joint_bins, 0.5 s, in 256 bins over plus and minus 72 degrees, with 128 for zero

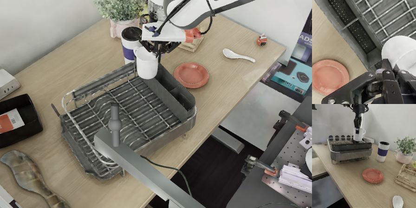R joints 12 10 1 -113 2 127 61, 584 152 239, 3 5 -100, 76 64 5, 4. Camera 102 780 988, 38 -50 -78, -78 -63 2

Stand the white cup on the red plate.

116 125 119 119 124 132 99 0
